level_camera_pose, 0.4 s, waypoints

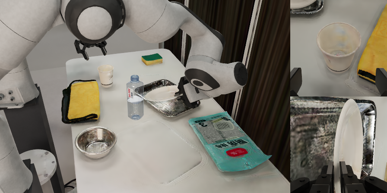R 133 581 905, -44 63 63, -36 -77 52, 7. L -229 528 1166, 45 67 -60, -80 -1 -60, 85. Camera 645, 0 54 84, 100 0 0
R533645476456563563464423552007 L443632542545567440420499440085

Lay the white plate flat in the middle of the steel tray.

R535650475456564563463423553002 L443632542545567440420499439085
